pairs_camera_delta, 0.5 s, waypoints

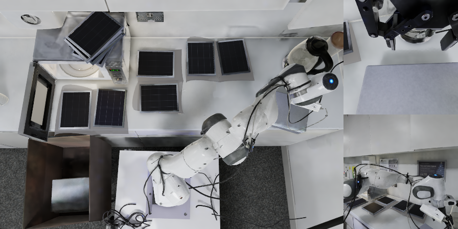R 643 -128 1349, 5 1 100, 95 30 -5, 88. Camera 1410, 2 -25 -97

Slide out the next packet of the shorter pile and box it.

position x=+6 y=-9 z=+74 rotation rx=+0.4 ry=-0.2 rz=-2.6
